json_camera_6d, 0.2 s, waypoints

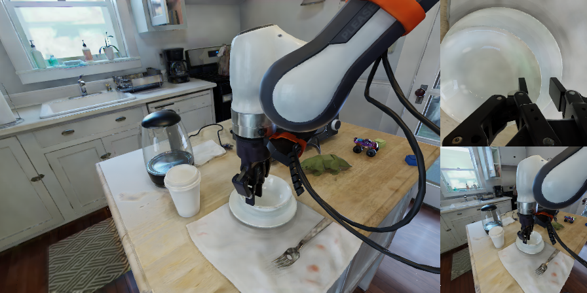R 80 116 502, 7 88 46, -60 41 -69, 32. Camera 413, -7 -88 -47
{"arm": {"position": [0.080, 0.116, 0.502], "rotation": [0.795, 0.227, -0.562, -0.602, 0.409, -0.686], "gripper": 0.032}}

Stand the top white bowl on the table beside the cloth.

{"arm": {"position": [0.077, 0.132, 0.508], "rotation": [0.780, 0.237, -0.580, -0.622, 0.405, -0.671], "gripper": 0.032}}
